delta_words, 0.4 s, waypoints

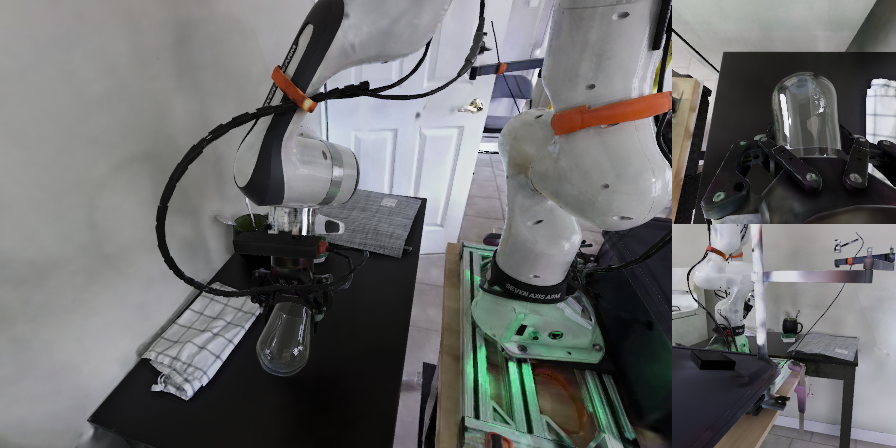R -96 475 369, -6 85 -53, -97 8 24, 81. Camera 572, -2 56 83, 100 3 0

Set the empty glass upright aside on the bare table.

R left 55 down 48 near 50 tipnear 23 cw 6 tipleft 11 close 40
